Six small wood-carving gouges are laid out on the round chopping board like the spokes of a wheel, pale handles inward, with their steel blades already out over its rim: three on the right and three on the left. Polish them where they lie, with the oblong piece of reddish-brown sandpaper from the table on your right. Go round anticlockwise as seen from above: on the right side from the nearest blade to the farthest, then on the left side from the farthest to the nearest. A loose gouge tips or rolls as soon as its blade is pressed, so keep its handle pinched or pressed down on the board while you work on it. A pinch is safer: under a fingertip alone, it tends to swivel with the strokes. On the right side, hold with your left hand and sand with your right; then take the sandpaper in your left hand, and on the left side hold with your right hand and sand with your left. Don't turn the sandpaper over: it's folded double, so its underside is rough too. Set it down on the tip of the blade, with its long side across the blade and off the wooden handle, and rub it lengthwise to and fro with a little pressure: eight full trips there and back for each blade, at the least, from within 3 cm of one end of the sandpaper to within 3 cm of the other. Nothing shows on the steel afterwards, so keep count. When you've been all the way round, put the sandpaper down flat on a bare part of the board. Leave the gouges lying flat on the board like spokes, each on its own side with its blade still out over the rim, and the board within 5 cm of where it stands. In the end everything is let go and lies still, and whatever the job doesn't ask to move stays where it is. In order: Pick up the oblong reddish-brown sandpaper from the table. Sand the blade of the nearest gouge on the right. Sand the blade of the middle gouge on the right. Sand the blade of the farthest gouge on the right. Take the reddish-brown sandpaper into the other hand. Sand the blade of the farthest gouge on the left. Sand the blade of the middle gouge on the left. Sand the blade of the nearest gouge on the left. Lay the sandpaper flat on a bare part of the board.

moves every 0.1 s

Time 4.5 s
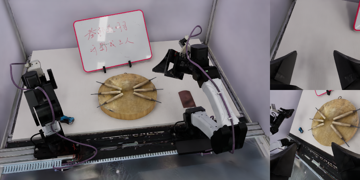C544 R527690482427530561562566543085 L390731508482528594597486522085

R509509501501499494500 L514499499498508501460
R518517502503498488500 L527498498497517503460
R527525507503500485500 L540494497497524505460
R528529510502501484500 L550489498498530506482
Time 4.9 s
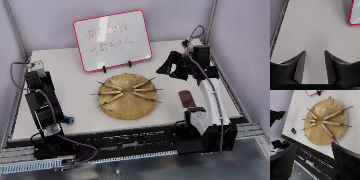C544 R533695486434537565571559538085 L396732506492531595598488513037

R517521504502497489500 L541489500499525505486
R517520505502498488500 L540487500499525506495
R522520508503501487500 L541486500499526506500
R520516508503502489500 L536486500500523505500
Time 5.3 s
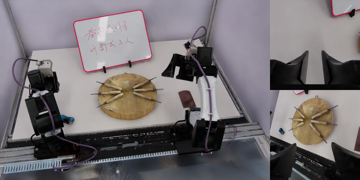C544 R540701489442544569579550535085 L407731505511533594599492492028

R523517512504503488500 L538485500501524505500
R524517515505503486500 L539487498501524506500
R529521517505505484500 L545487498501527506500
R533524519505506483500 L547485497501529506500
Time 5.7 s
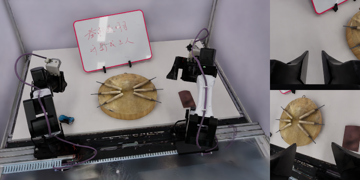C544 R547708493451549572586541531085 L417729504528536589596496472028

R534524520506507482500 L546485497501529506500
R534523520507507482500 L546486496501529506500
R532523520507506481500 L547489495500529506500
R531522520507506481500 L547492494499529505500
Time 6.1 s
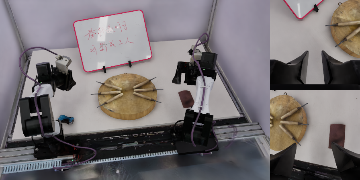C544 R555717497464555575593527525085 L430727502547538579586501449028

R530522520507507481500 L547492494499529505500
R531523520507508481500 L546492493499529505500
R530524519508508481500 L546492493500529505500
R529523519508509482500 L546492492500529505500
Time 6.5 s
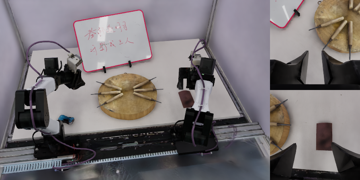C544 R563729500478559578598513517085 L442726501563543564570504429028

R522522518509507483500 L546493492500529504500
R518521519510505484500 L546493491499529504500
R511524513507502489500 L545494490499529503500
R507527508505501495500 L545494489499529503500
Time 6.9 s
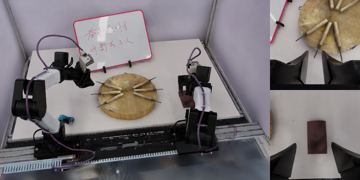C544 R566741501488560579599503514085 L454726499574549546550505414028

R505515507504500498500 L533494490499522501500
R503503508505500498500 L533495489499522501500
R503492510506499498500 L535495489498523502500
R503489510507499498500 L543495488498527502500
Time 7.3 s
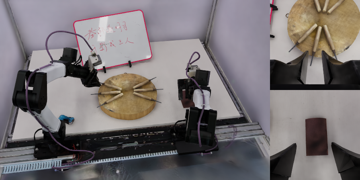C544 R566745501488561578599503513085 L463727498579553530533506406028

R502491507505499498500 L545495488497529502500
R501492506504499498500 L543496485496529502500
R501494505504499499500 L542497484496529502500
R501495504503499499500 L542498482495529502500
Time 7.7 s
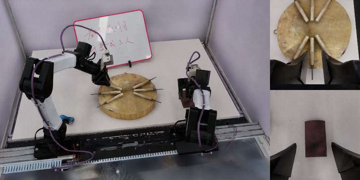C544 R567744503489559580599501513085 L475727497581558509508505400028

R500496503 L542499481495530502500
R499498501 L541499480494529502500
L540499480493529502500
L537501478492529502500
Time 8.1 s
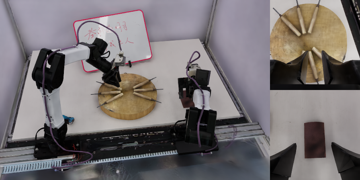C544 R567743503489558581599500514085 L486728496577563488482502402028

L536502478492529503500
L536504481493527503500
L537505484494525504500
L535504488495517501500
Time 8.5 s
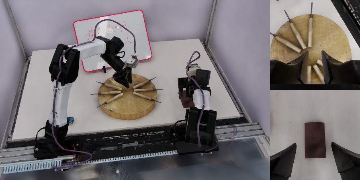C544 R567743503488557581599500514085 L498731496568567469459499409028

L530503490496510500500
L523503491496504499500
L521499495497502498500
L519498497497501498500
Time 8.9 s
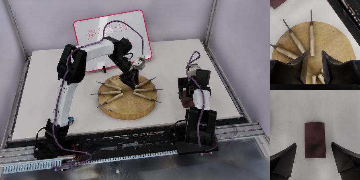C544 R567743503488557581599500514085 L505733495566567465454498411028

L516501496497501498500
L514503494497501498500
L512504492497501498500
L511505491496501498500
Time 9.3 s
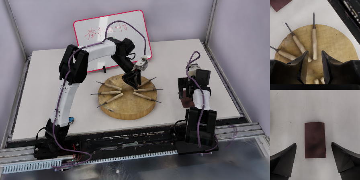C544 R567743503488557581599500514085 L508734495566566465454500411028

L510508489495502498500
L509510488494502499500
L507510488494502499500
L506507488494502499500
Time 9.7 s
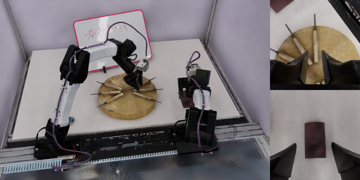C544 R567743503488558581599500514085 L509735495566566465454500411028

L505504488494502499500
L505503489495501499500
L504503489495501499500
L504503489495501499500
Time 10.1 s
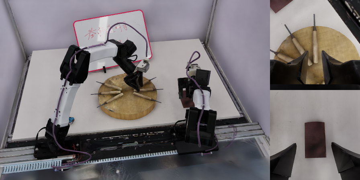C544 R567744503488558581599500514085 L509736494566566465454499411028

L504501490495502499500
L503499493496501498500
L502499495497501499500
L501497497
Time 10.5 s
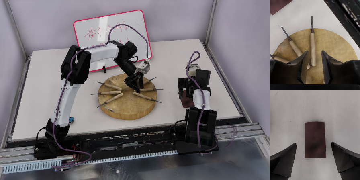C544 R567744503488558581599500514085 L510737493566565462453497412028

L500498498
L500498498
hold
hold
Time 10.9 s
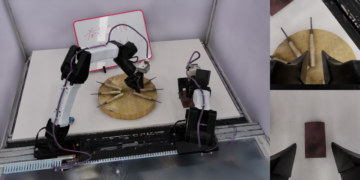C544 R567744503488558581599500514085 L510737492566564461452496412028

hold
hold
L500498502
L500498502
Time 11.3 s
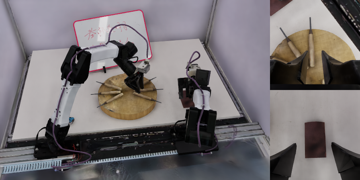C544 R567744503488558581599500514085 L510736492566564461452496412028

L501499502
hold
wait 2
R503500509501502499500 L504505507501498498500
R505501518503503499500 L509509512502497497500
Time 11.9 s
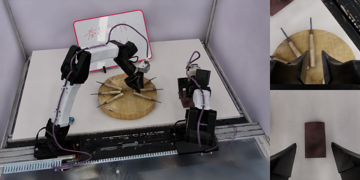C544 R567744503488558580599500514085 L511736492566564462453496412028

R506510518502504498500 L509516512502496497500
R505514515501503498500 L507520510501496497500
R505511510502503498500 L503517506501497498500
R503515502501502499500 L500517502500498500500
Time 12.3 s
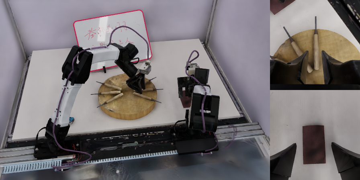C544 R567747507489560579599500513085 L513740494569563464455498411028

R502516498500502499500 L499516500
R501520494498501500500 L498516498499500501500
R500520493497501500500 L497517497
R500517494 L498514498499500502500
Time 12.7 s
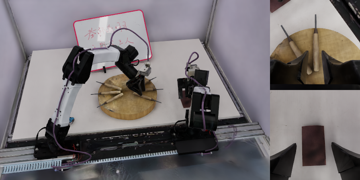C544 R567749507489559580599500513085 L512743494568563464455497411028

R500518494 L498514498
R501518495 L498514498
R501517495 L499514498
R501515496 L499514499
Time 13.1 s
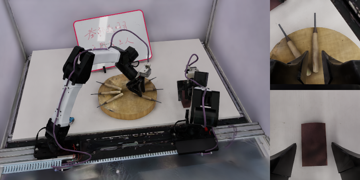C544 R567752507489561578599501513085 L512745494568563463455496411028

R501513497 L499513499
R501512496 L498512499
R501511495 L498510499
R501509495 L498509499
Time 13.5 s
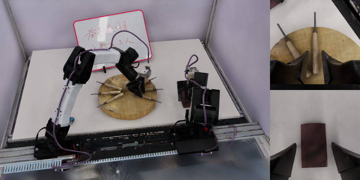C544 R567753507489560579599500513085 L512746494568563463455496411028

R501509495 L498508499
R500510495 L498508499
R500508495 L498507499
R501505497 L500503501
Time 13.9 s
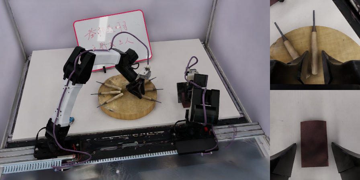C544 R567755506489561578599501513085 L512747493568564463455495411028

R501502499 L500502501
hold
hold
hold
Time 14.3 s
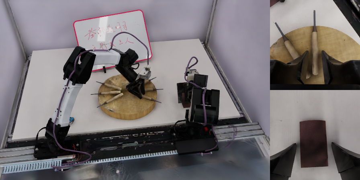C544 R567755506490561579599500513085 L512748493568563463455496411028

hold
R500506499
R500511499
R500510499499500500495
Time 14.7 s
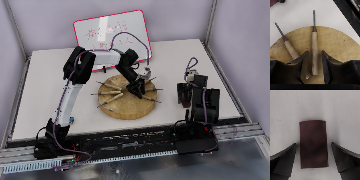C544 R567756506490560580599500512085 L512748493568563463455496411028

R500506500499500500495
R500506496
R499508493496500500500
R499508493496500500500
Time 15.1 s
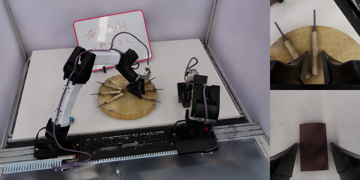C544 R567756507490559580599500513081 L512748493568564463455496411028

R499509493496500500500
R500508493496500500466
R500508493496500500466
R500508493496500500476
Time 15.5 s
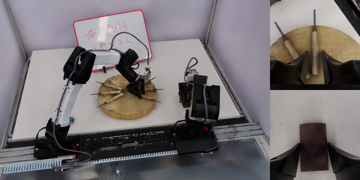C544 R567756507490558581599500513066 L512748494568564463455496411028

R500508493496500500481
R500508493496500500481
R500508493496500500481
R505503493495508500490
R510497493495517499490
R513495493495521499490
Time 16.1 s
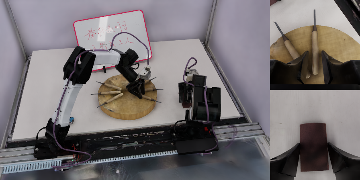C544 R567756507494559580600500508066 L512748494568564463455496411028

R516493494495523499490
R516491500498526500490
R515486506503528499490
R513485507504530499490
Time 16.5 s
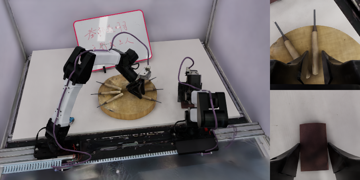C544 R568756505507562578600499492066 L512748494568564463455496411028

R514485507505532499490
R514485507506533499490
R514485507506534499490
R514485506506534499490
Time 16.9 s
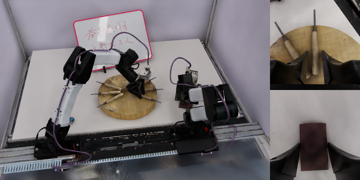C544 R568756505525562574595498469066 L512748494568564463455496411028

R512486505506533499490
R508484507507530499490
R504482509507527500490
R502488509506517501508
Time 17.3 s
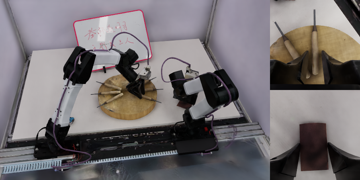C544 R570755505543562565586495449066 L512748493568564463455496411028

R500497508505509502500
R499498507505504502514
R497499506504502503500
R498499504503502503509
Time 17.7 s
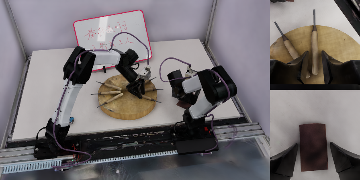C544 R570755506546561565583496444079 L512748493568564463455496411028

R497499503502501503500
R497499503502500502500
R497499503
R497499503
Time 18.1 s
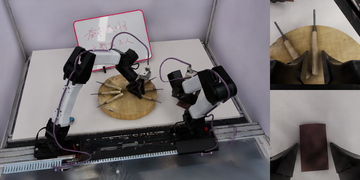C544 R570756506546561565583497444078 L512748493568564463455496411028

R501491503502502500507
R505483503503503497507
R504476507511504494505
R503469512519504491500
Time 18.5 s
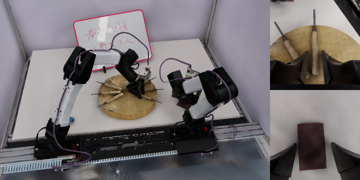C544 R570754505547559565583495444084 L512748493568564463455496411028

R500472514523503490500
R501477512524503490500
R501485510518503494500
R500489510513503498500
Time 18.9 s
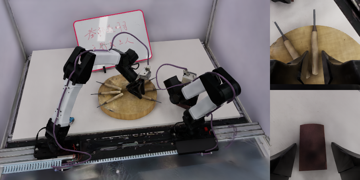C544 R570753505550547573584494446084 L512748493568564463455496411028

R499490511509503501500
R498493509507502503500
R498492509506502502500
R498495508506502502500
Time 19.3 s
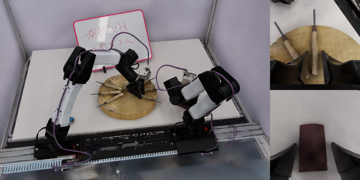C544 R570754505550546573584494446084 L512748493568564463455496411028

R498497509506502502500
R498496509506502502500
R498497508506502502500
R499498506505501502500
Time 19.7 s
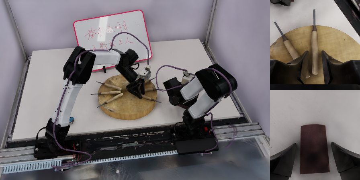C544 R569755506550545574584497445084 L512748493568564463455496411028

R499497506504501501500
R500497504503501501500
R499497504
R500497504
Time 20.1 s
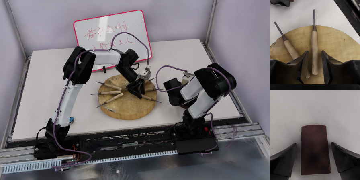C544 R569755506550544574583498445084 L512748493568564463455496411028

R500497504
R500497503
R499497503
R499497503
R499497503
R499497503
R499497503
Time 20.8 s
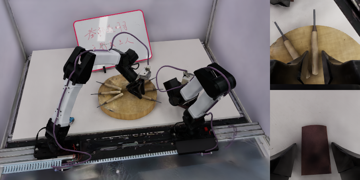C544 R569755506550544575583498445084 L512748493568564463455496411028

R499497502
R499497502
R499497502
R499497502
R499497502
R499497502
R499497502
R499497502
R499498502
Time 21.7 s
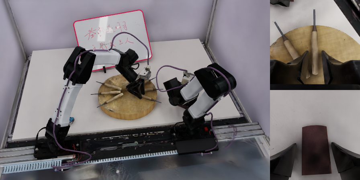C544 R569755507550543575583499445084 L512748493568564463455496411028

R499499502
hold
hold
hold
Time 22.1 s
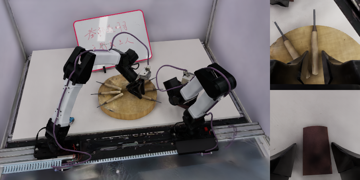C544 R569754507550543575583499445084 L512748493568564463455496411028

hold
hold
hold
hold
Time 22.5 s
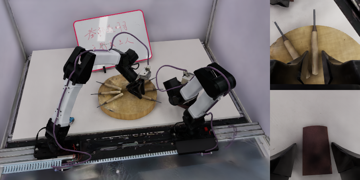C544 R569754507550543575583499445084 L512748493568564463455496411028

hold
hold
R503493499500501499500
R505487498499503497500
R506484496498503497500
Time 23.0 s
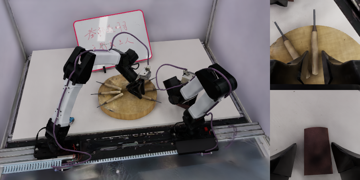C544 R569752508550542575583500445084 L512748493568564463455496411028

R507485494496502497500
R509485489496502496500
R510483488496502496500
R507482488499502498500
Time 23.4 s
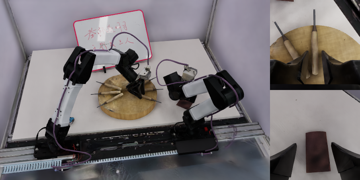C544 R569745508551541575583501444084 L512748493568564463455496411028

R504484489501502500500
R501503491501500501500
R498518495501499501500
R499522497
